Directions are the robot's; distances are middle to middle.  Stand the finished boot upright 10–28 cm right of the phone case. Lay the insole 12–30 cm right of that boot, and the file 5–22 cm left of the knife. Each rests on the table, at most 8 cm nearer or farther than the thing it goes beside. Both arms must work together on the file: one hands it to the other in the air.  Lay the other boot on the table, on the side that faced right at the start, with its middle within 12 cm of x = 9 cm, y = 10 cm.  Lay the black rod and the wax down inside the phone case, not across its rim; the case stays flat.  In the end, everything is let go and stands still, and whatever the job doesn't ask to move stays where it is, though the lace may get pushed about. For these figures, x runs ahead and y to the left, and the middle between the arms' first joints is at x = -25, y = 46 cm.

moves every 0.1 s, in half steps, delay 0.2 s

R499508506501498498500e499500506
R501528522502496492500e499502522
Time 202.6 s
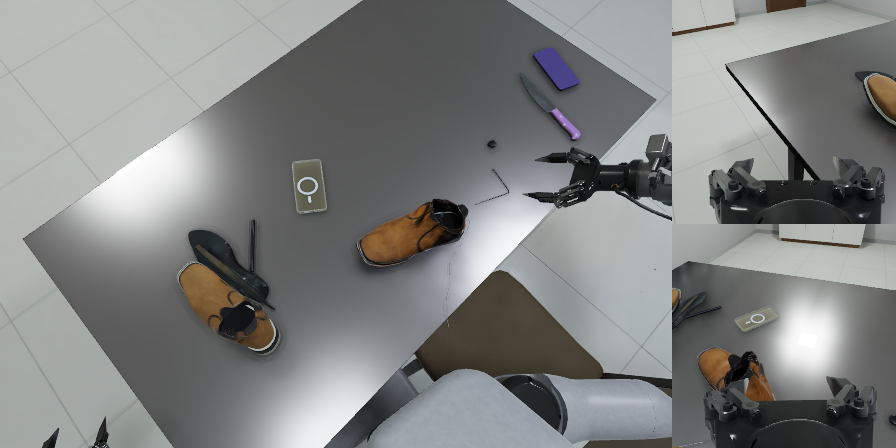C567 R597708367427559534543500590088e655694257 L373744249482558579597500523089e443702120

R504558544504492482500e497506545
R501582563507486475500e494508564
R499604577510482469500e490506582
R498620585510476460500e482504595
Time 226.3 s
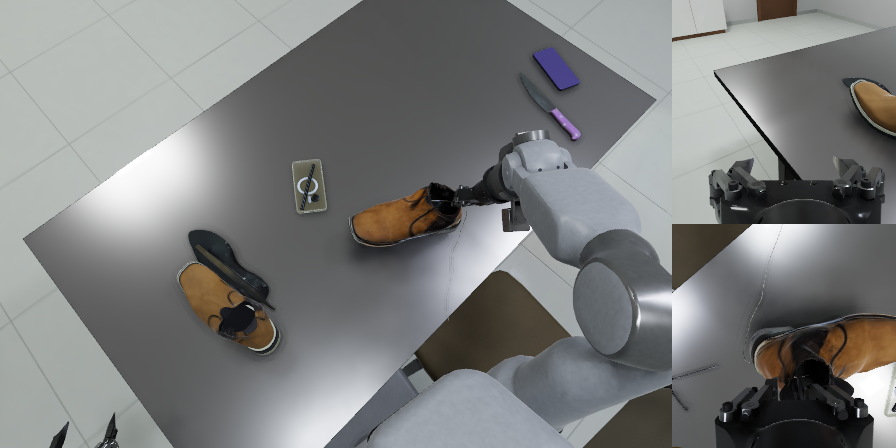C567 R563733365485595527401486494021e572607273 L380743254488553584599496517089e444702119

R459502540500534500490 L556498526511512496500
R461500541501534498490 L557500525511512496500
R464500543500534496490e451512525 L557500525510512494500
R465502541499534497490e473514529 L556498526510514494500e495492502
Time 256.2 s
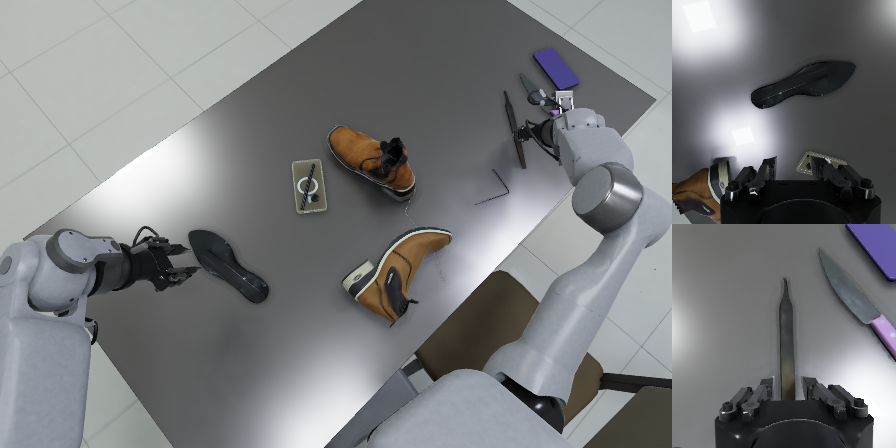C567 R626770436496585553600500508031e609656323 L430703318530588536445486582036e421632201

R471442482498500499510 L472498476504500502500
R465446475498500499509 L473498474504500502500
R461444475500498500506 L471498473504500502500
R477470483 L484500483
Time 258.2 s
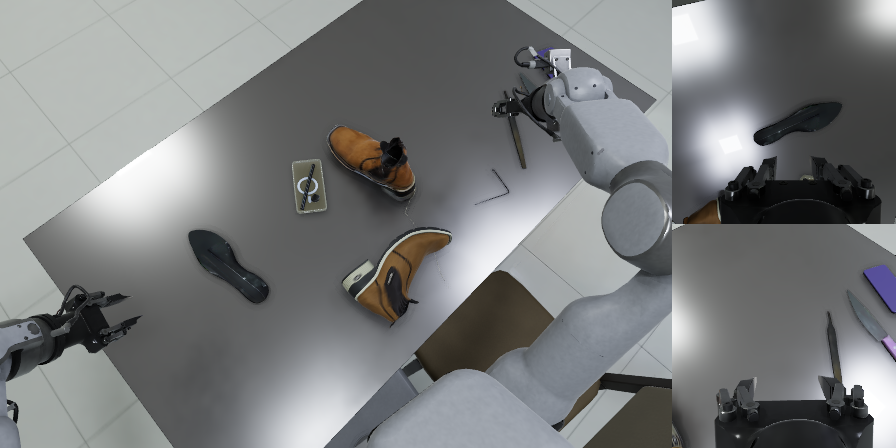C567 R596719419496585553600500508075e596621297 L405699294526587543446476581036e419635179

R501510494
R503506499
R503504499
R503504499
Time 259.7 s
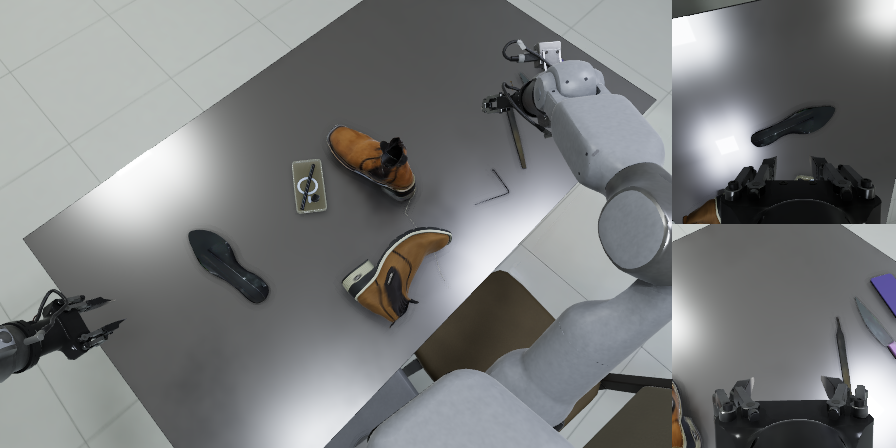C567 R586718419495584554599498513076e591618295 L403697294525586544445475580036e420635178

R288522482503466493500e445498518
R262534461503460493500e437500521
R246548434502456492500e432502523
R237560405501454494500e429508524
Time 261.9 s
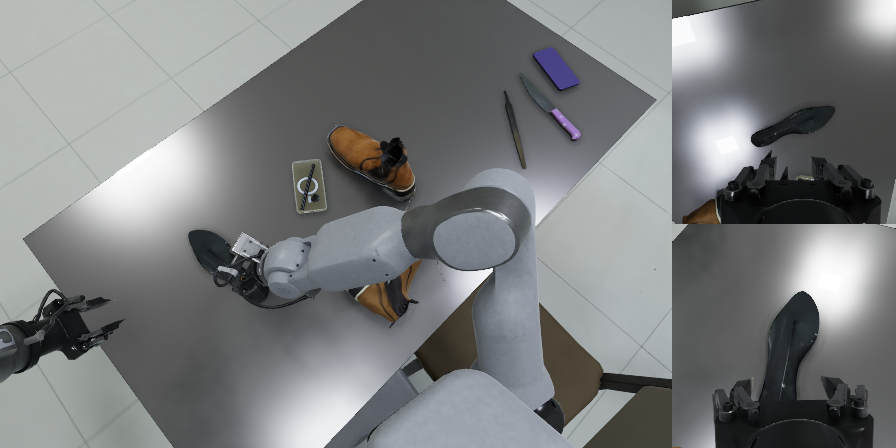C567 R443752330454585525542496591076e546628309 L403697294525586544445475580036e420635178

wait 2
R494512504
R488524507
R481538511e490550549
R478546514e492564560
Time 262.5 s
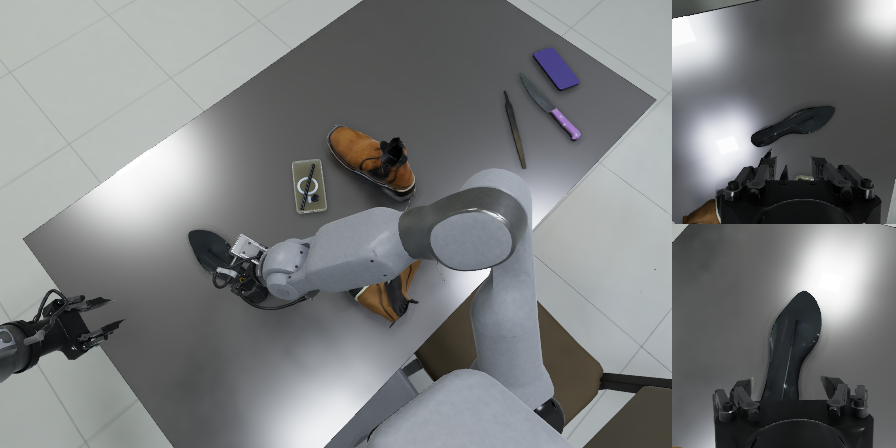C567 R441754330453585525542496591076e544630311 L403697294525586544445475580036e420635178

R475550510
R474548512
R475548515e485564542
R479552517e492574549
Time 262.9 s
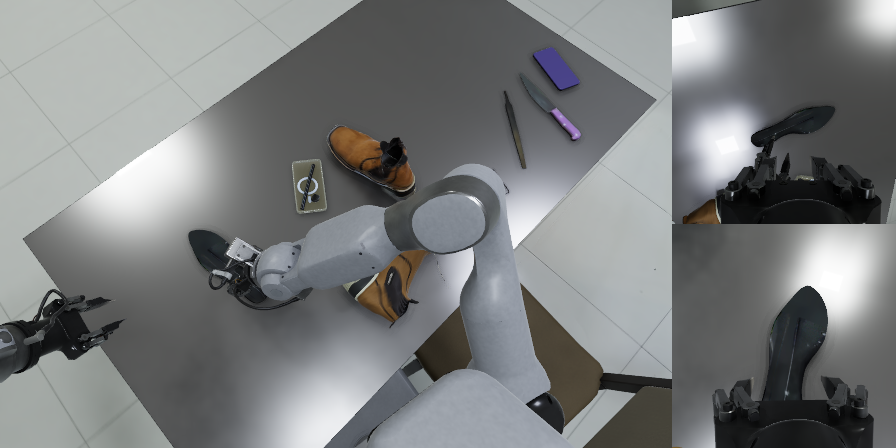C567 R437763332453585525542496591076e541641319 L403697294525586544445475580036e420635178

R484552510
R490552506
R496538505e502550528
R502524505e514548531
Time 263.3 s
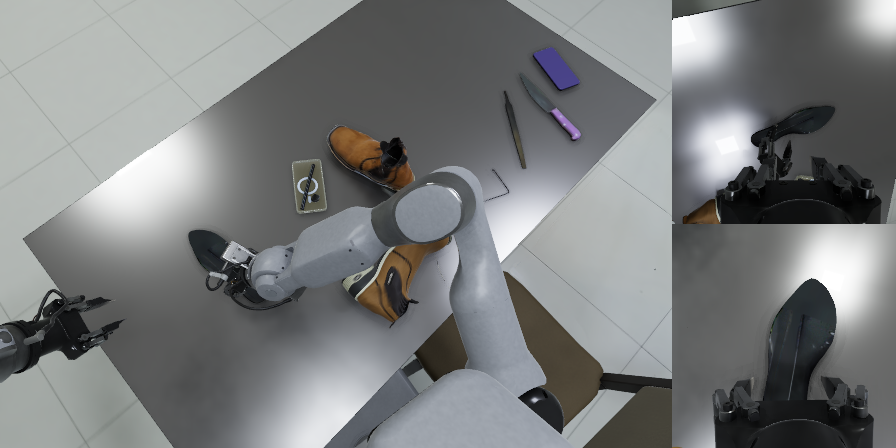C567 R433774334453585525542496591076e538651326 L403697294525586544445475580036e420635178

R501508503499502502460
R502506501500500500460
R505506503499500497460
R507508503499500497460
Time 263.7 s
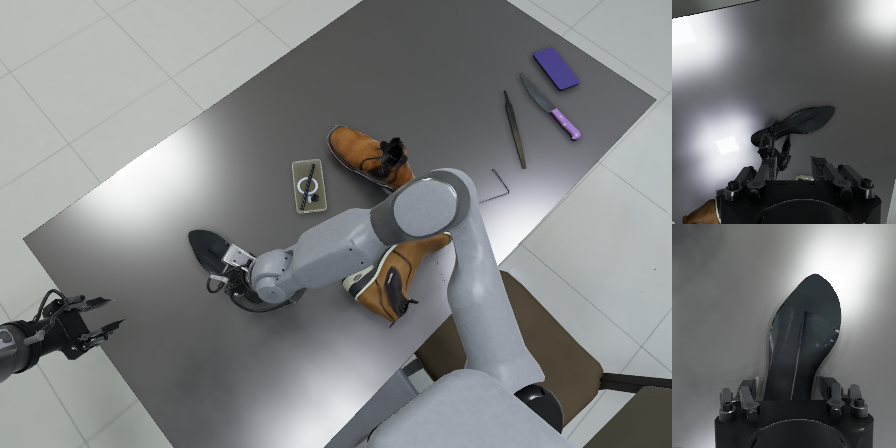C567 R432776334452584526542496591058e539657329 L403697294525586544445475580036e420635178

R506508501498500499460
R506508501498500499460
R508478502
R508450502
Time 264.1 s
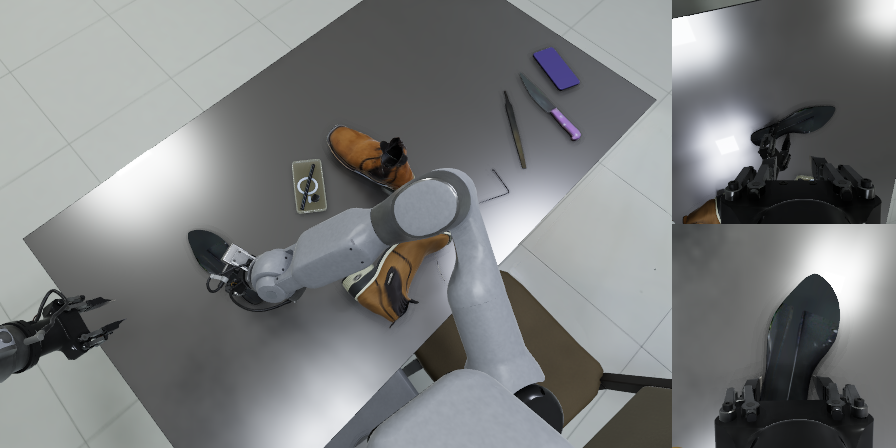C567 R432776335453584525542497591058e540656329 L403697294525586544445475580036e420635178

R518414517
R532398531e577458501
R545396541e589458498
R547402540
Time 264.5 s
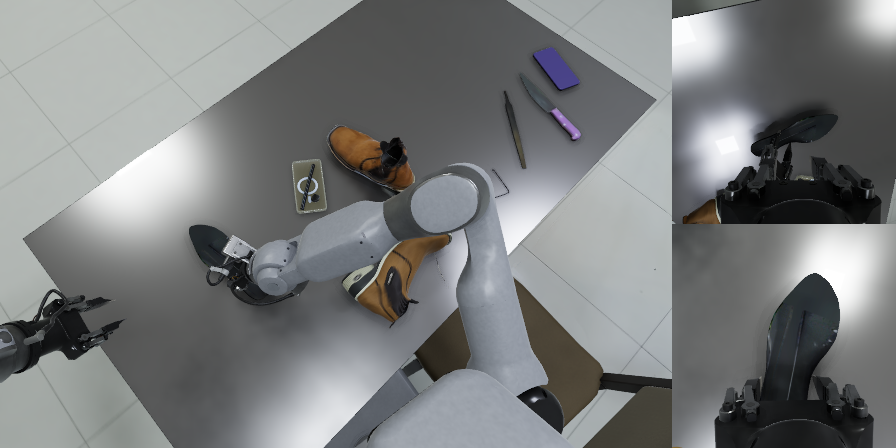C567 R438762337454585524542497591058e548650328 L403697294525586544445475580036e420635178

R551402542
R555404543
R554404545e572448463
R552404544e565444456
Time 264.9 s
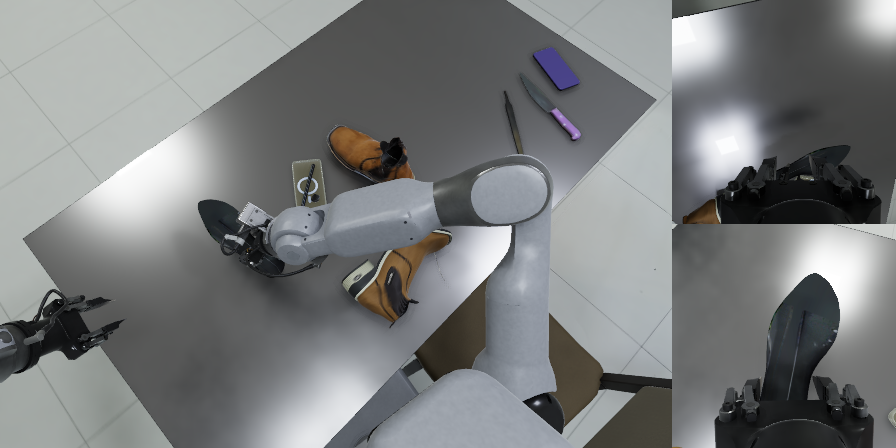C567 R449743345454585524542497591058e566641325 L403697294525586544445475580036e420635178

R555402548
R556400551
R554400550e533424416
R554400550e501398381
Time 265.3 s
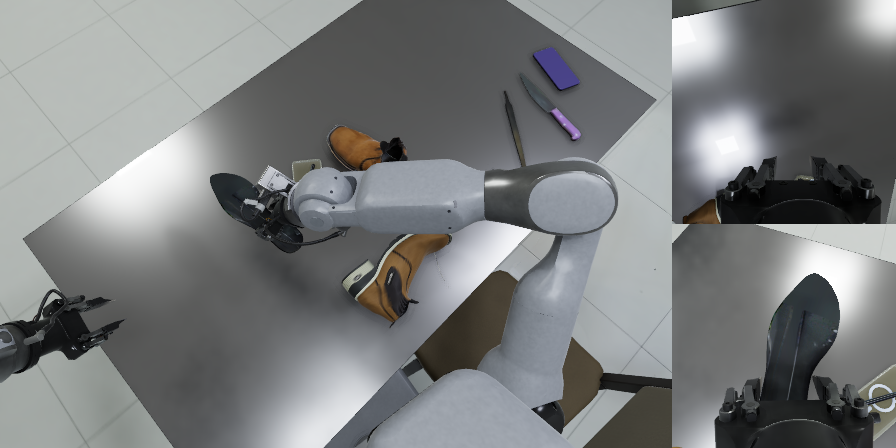C567 R460724353454585523541497591058e577631315 L403697294525586544445475580036e420635178

R560396557506504501490
R560398559506504501490
R536438537e478458430
R513474519e482482467
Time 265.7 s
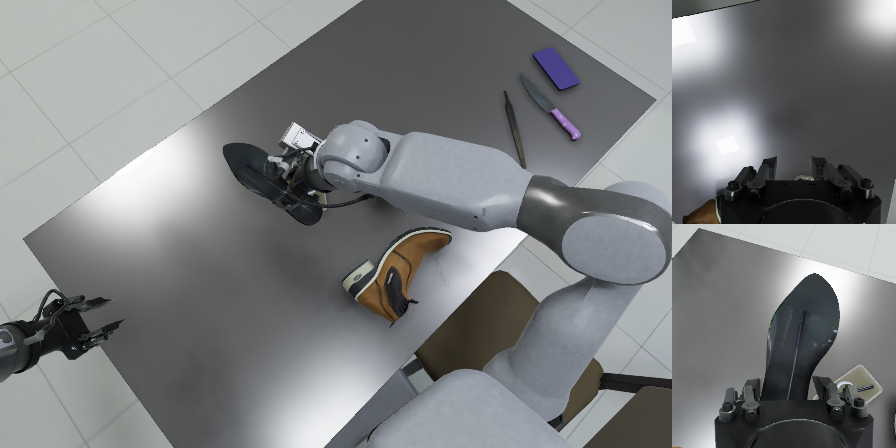C567 R471706361453585523541498591057e579617298 L403697294525586544445475580036e420635178

R503498504
hold
hold
hold
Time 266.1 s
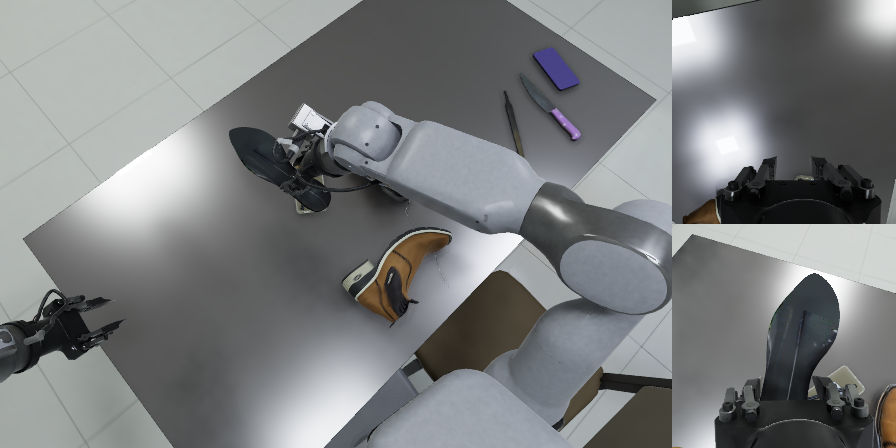C567 R472703364453585525542496591057e577613292 L403697294525586544445475580036e420635178

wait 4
R506496511e503502504
R520488547502502505490e518512517
R545484596504504511490e539526538
R579490637504508515490e559542554
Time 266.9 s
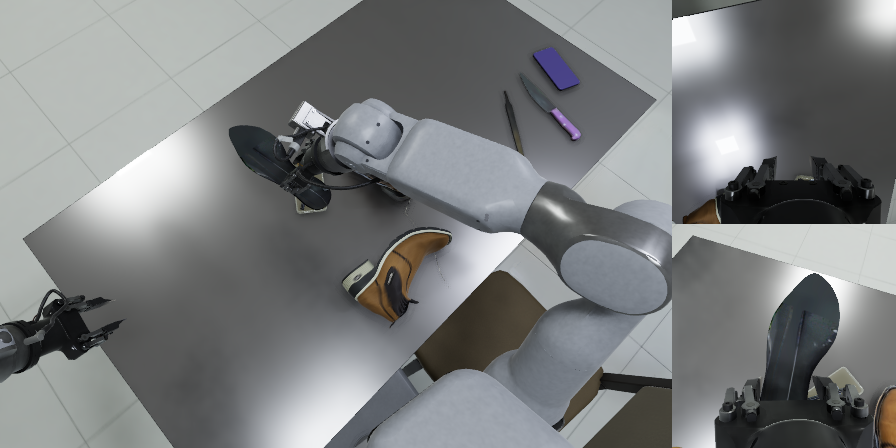C567 R474701367452584526542496591057e580615294 L403697294525586544445475580036e420635178

R617502661505510513490e571554560
R656528671505512509490e579566562
R689560666504514506490e584576557
R715594645500514500490e583584550
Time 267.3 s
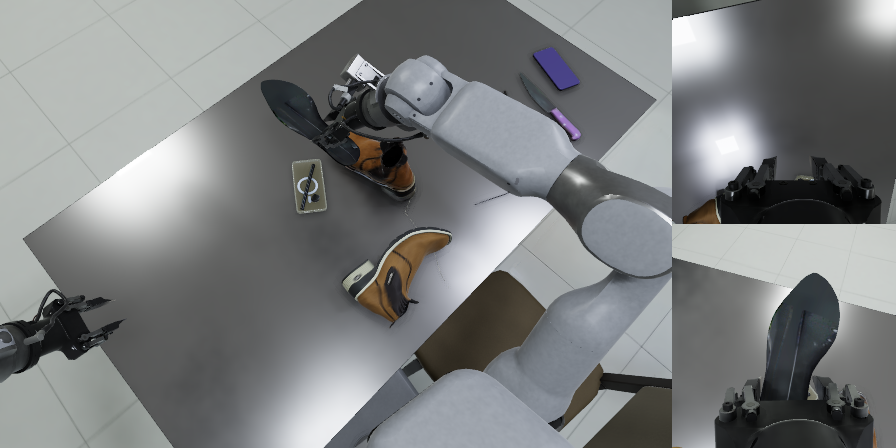C567 R496701398446578532546496589057e593625304 L403697294525586544445475580036e420635178

R727620614494514493490e578586541
R720628577492514489490e570582531
R698624544491512487490e558572518
R653602519492508489490e543556511
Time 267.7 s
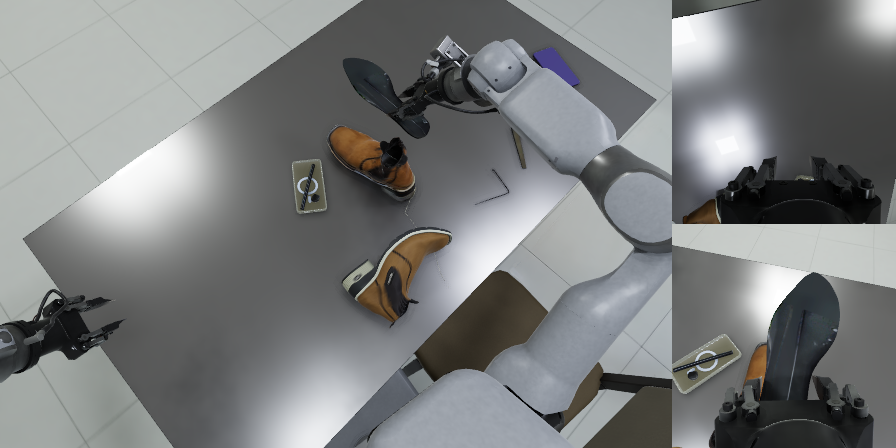C567 R542724422453581535554496584057e608641312 L403697294525586544445475580036e420635178

R591564508494504495490e523534507
R534526503e507514503
R506504501
hold
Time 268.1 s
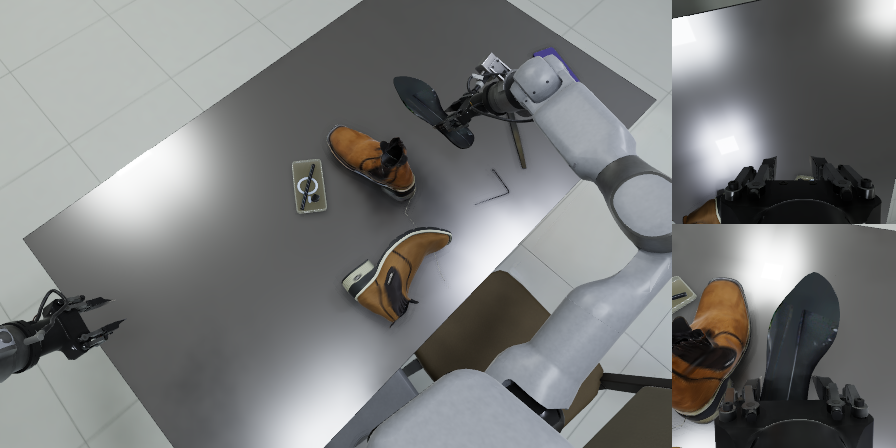C567 R563738424458585532556497582057e615649314 L403697294525586544445475580036e420635178

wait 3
R500516500
R500528500
R500544500
R498552499e490506513
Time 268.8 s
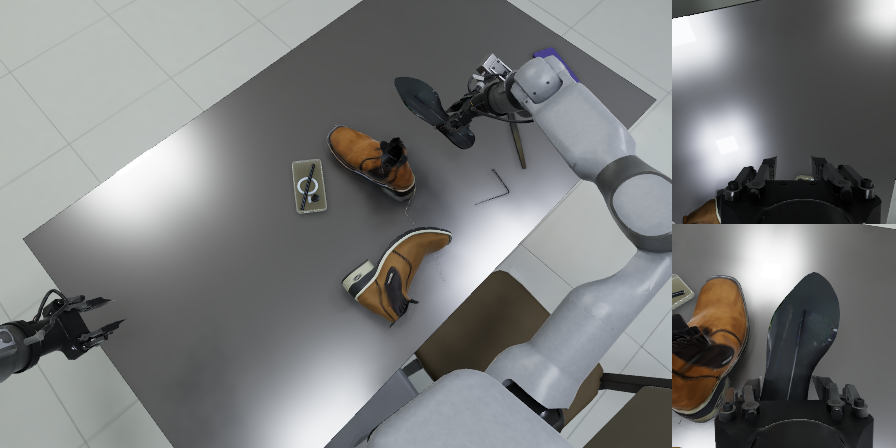C567 R563741424458585532556496582057e615650315 L403697294525586544445475580036e420635178

R499556497e487508514
R504558497
R501556498
R499558497
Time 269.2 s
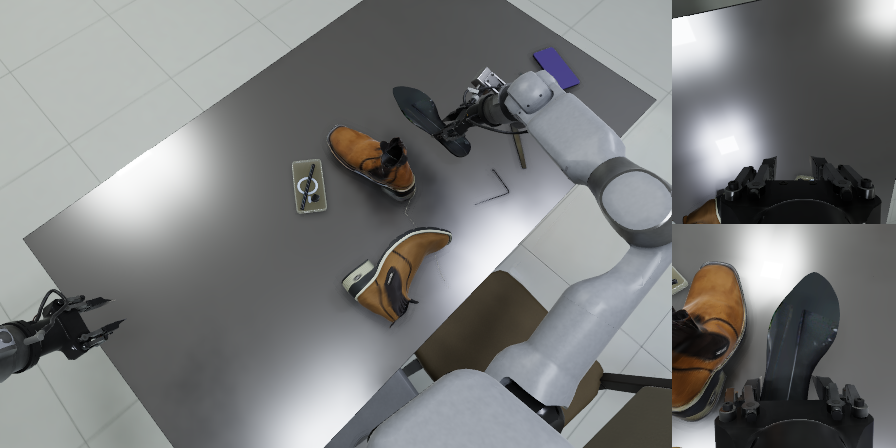C567 R563751425458585533556496583057e614653318 L403697294525586544445475580036e420635178

R498556499
R496556498
R498554499
R500554500
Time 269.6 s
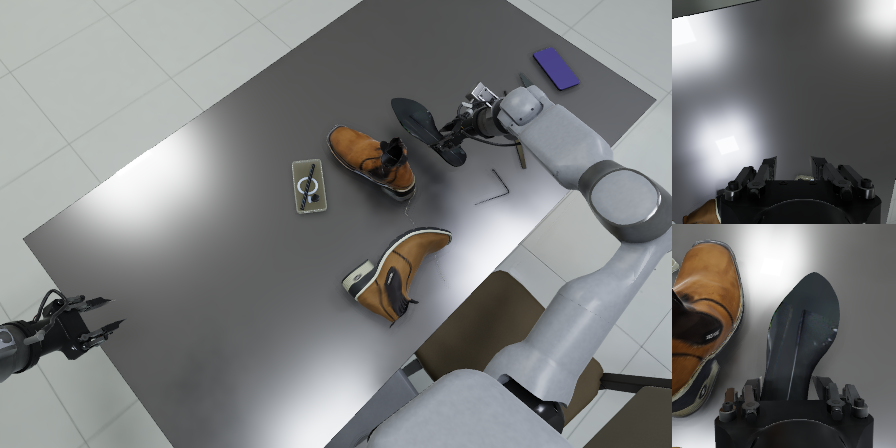C567 R563762424458585532556496583057e613657321 L403697294525586544445475580036e420635178

R501552503
R501550503
R501534503
R502520501
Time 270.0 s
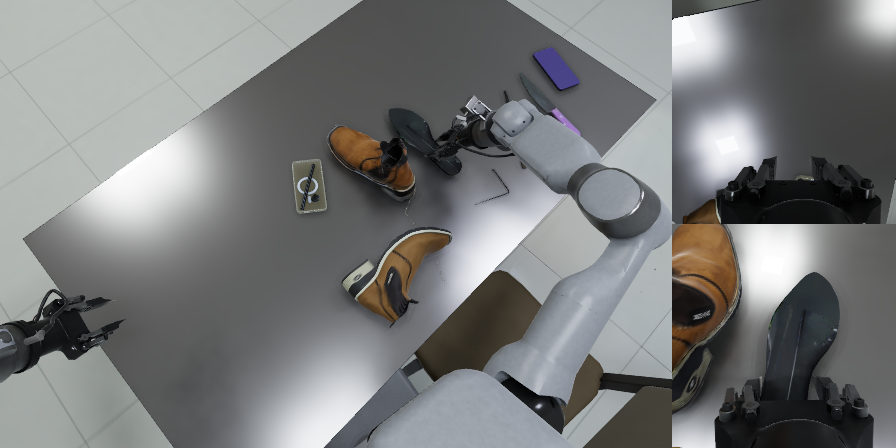C567 R563773424458585532556497583057e612661323 L403697294525586544445475580036e420635178

R501506503502500501514
R501502503500500500514
R501502503500500500512
hold
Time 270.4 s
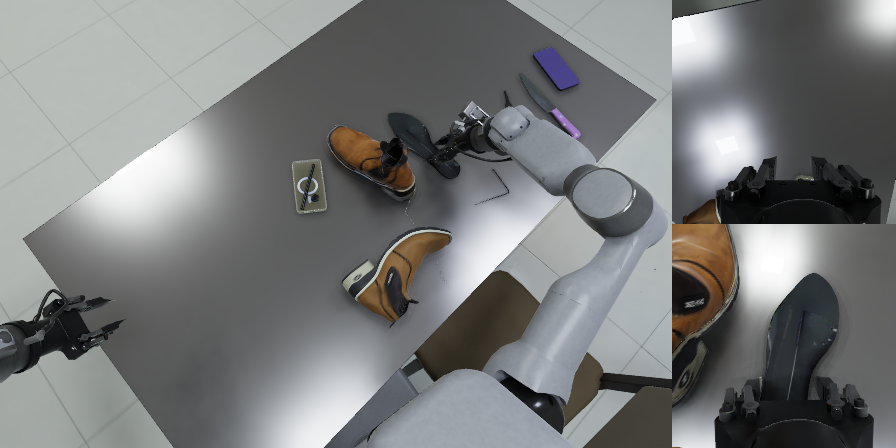C567 R563776424458585532556497583066e611663324 L403697294525586544445475580036e420635178

hold
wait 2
R500476500
R500452500
R504426495
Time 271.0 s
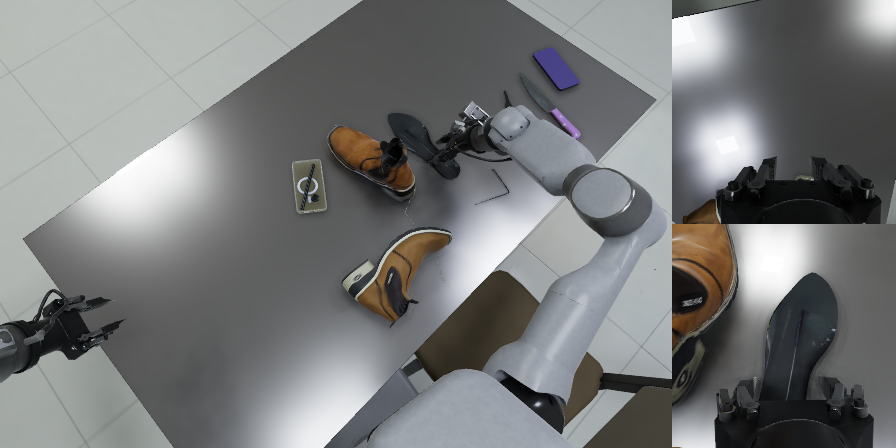C567 R563774424458585532556497583070e612662323 L403697294525586544445475580036e420635178

R511414490
R514406489
R515408487
R508446493
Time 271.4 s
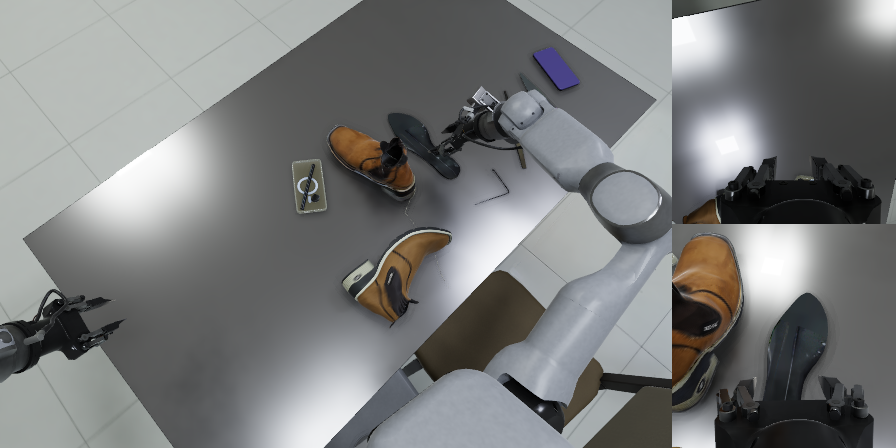C567 R565757423458585532556497583070e615656319 L403697294525586544445475580036e420635178

R502484496
R504506495
R504504497
R504504497
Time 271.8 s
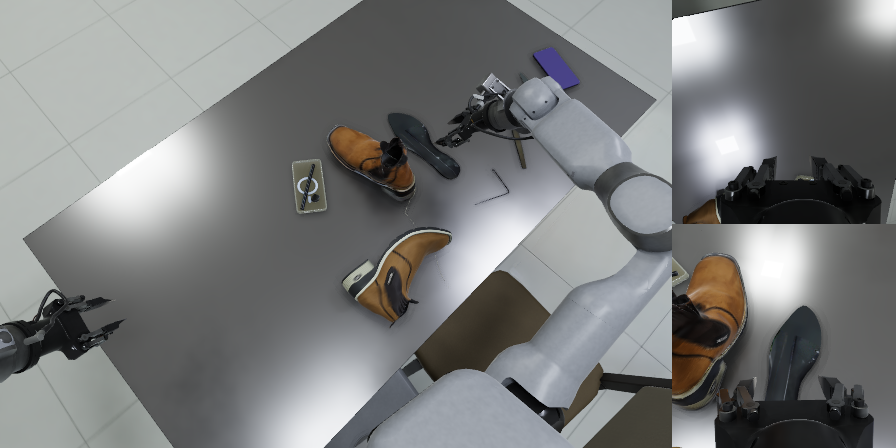C567 R566750422457585532556496583070e617653315 L403697294525586544445475580036e420635178

R504504497
hold
hold
hold
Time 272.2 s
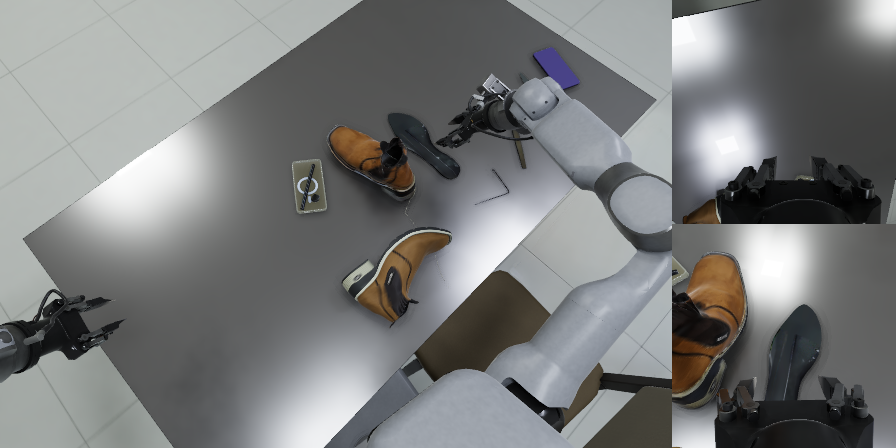C567 R566751422458585532556496583070e617653315 L403697294525586544445475580036e420635178

hold
hold
hold
hold
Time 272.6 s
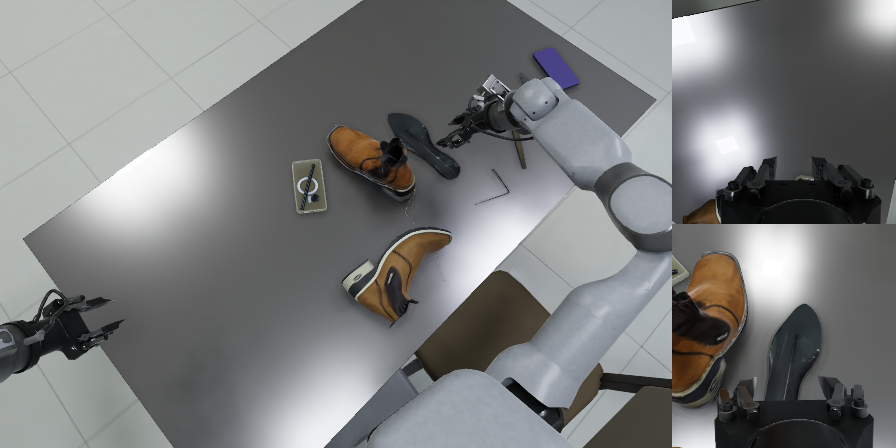C567 R566751422458585532556497583070e617653315 L403697294525586544445475580036e420635178

hold
hold
hold
hold
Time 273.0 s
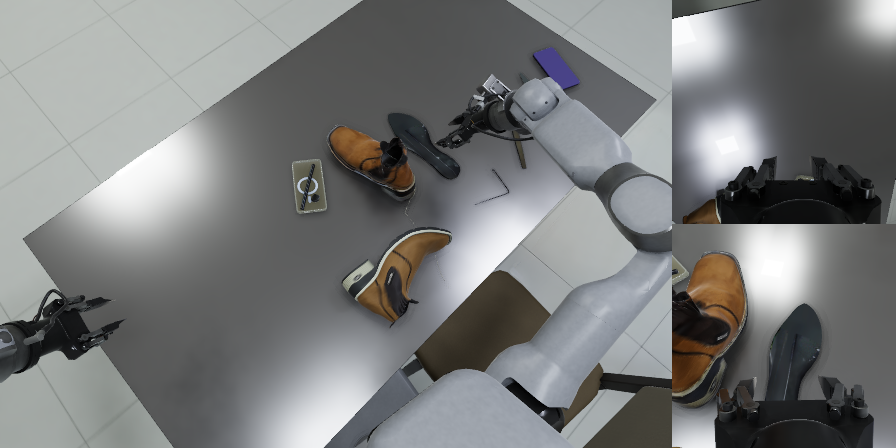C567 R566751422458585532556497583070e617653315 L403697294525586544445475580036e420635178

done
